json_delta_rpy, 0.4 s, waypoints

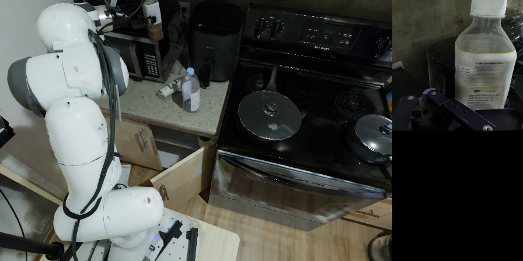R 739 217 391, 73 -66 -17, -67 -74 0, 88. Camera -63 -241 892, 52 17 -83, 32 -95 0

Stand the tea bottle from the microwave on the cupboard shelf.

{"arm": {"position": {"x": 10.3, "y": -7.7, "z": -3.6}, "rotation": {"roll": -0.1, "pitch": 0.2, "yaw": 0.1}, "grip": 1.00}}
